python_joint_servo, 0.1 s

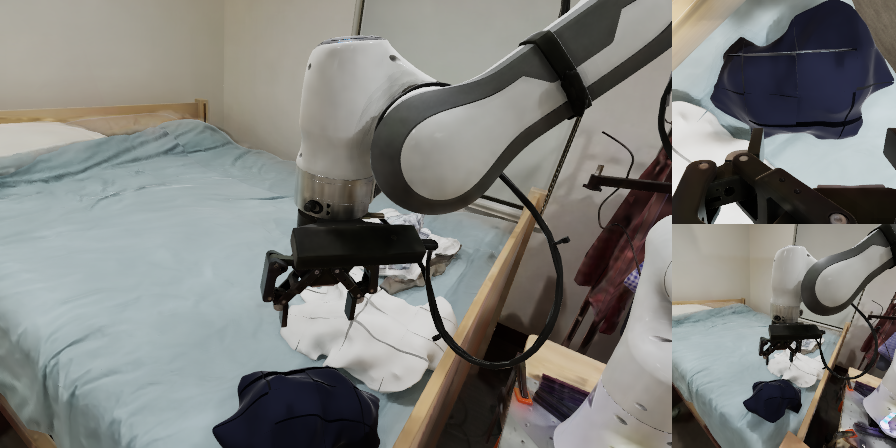R joints 10 -9 18 -142 3 134 67, 408 213 272, 0 -1 -100, 65 76 0, 88. Camera 196 563 608, 45 -79 -42, -83 -54 12
arm.servo_j([0.178, -0.153, 0.306, -2.475, 0.046, 2.330, 1.175])
arm.gripper.move(0.088)

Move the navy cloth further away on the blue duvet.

arm.servo_j([0.181, -0.004, 0.320, -2.468, -0.004, 2.466, 1.167])
